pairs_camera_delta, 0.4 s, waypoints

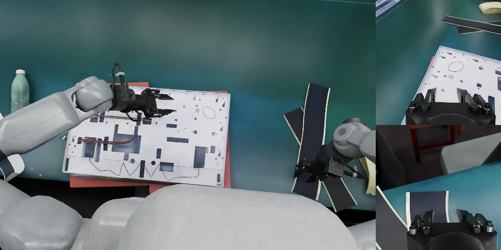R 409 194 1016, -11 51 85, -94 -32 7, 48. L -53 -68 960, 72 1 70, 20 95 -22, 42. Camera 1073, 0 -22 -97

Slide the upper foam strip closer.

R: position x=-4 y=+27 z=+18 rotation rx=-0.5 ry=-0.2 rz=-0.5 grip=+1 | L: position x=-2 y=-1 z=+1 rotation rx=+0.1 ry=-0.2 rz=-0.1 grip=+1
